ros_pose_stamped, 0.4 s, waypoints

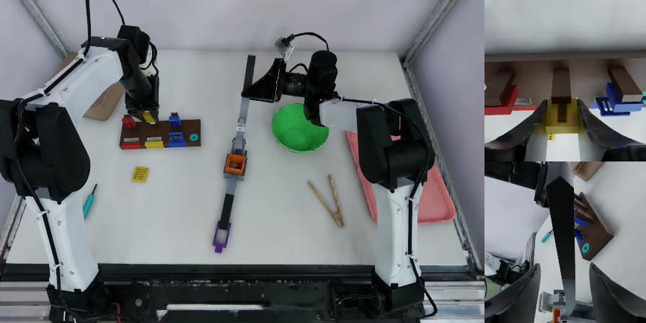R 488 -21 140, 18 98 -1, 57 -11 -82, 44. L 456 243 75, 25 0 -97, 5 -100 1, 27. Camera 1 4 715, 44 -2 -90, 0 -100 2
right_pose: {position: {x: 0.4879, y: -0.0214, z: 0.1404}, orientation: {x: -0.694, y: -0.151, z: -0.274, w: 0.649}}
right_gripper: {position: 0.0443}
left_pose: {position: {x: 0.4562, y: 0.2426, z: 0.0751}, orientation: {x: 0.992, y: 0.025, z: 0.126, w: 0.001}}
left_gripper: {position: 0.0266}

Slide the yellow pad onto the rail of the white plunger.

right_pose: {position: {x: 0.4786, y: -0.0583, z: 0.1381}, orientation: {x: -0.691, y: -0.165, z: -0.288, w: 0.642}}
right_gripper: {position: 0.0486}
left_pose: {position: {x: 0.4707, y: 0.2133, z: 0.1100}, orientation: {x: 0.984, y: 0.062, z: 0.150, w: 0.071}}
left_gripper: {position: 0.0129}
